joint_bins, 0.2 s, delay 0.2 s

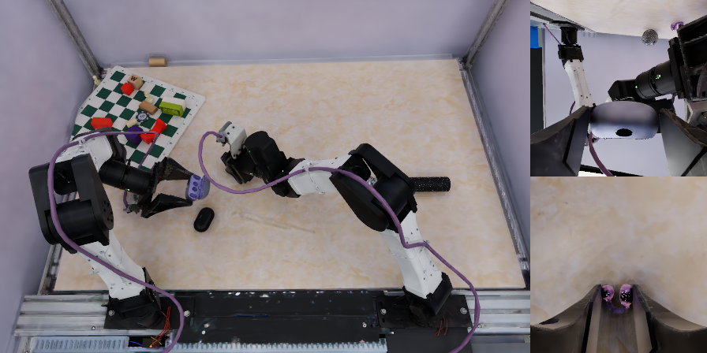R joints 48 127 76 24 -5 -5, 382 135 19, 51 72 -47, 82 -58 0, 29. L joints 16 104 64 -78 50 -61, 255 221 125, -10 -82 -57, 99 -6 -10, 65. Camera -156 10 960, 47 3 -88, 0 -100 -4

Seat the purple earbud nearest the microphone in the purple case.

129 116 132 110 129 128 66 128 128 128 128 128 128 70
